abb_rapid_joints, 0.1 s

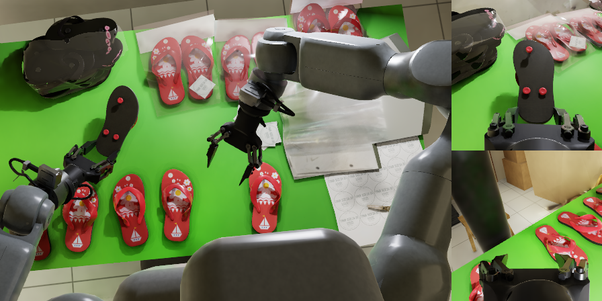R joints 23 60 -96 82 47 23 -67, 264 -13 124, -67 41 -62, 58 81 -10, 82. L joints 89 -36 -25 -108 -36 25 15, 364 255 52, 56 -43 -71, -53 -84 10, 57. Camera 114 0 1339, 16 -2 -99, -10 -100 0
T_ROB_R: MoveAbsJ [22.8,60.2,-96.4,82.2,46.9,23.5,-67.3], vmax, fine, tool0;
T_ROB_R: g_MoveTo 81.6;
T_ROB_L: MoveAbsJ [89.3,-35.7,-24.9,-108.2,-36.0,25.3,15.2], vmax, fine, tool0;
T_ROB_L: g_MoveTo 56.8;

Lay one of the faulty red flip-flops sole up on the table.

T_ROB_R: MoveAbsJ [28.1,59.3,-100.2,89.9,38.6,21.9,-61.7], vmax, fine, tool0;
T_ROB_R: g_MoveTo 82.1;
T_ROB_L: MoveAbsJ [86.4,-37.6,-21.1,-103.9,-34.0,23.3,15.7], vmax, fine, tool0;
T_ROB_L: g_MoveTo 44.3;
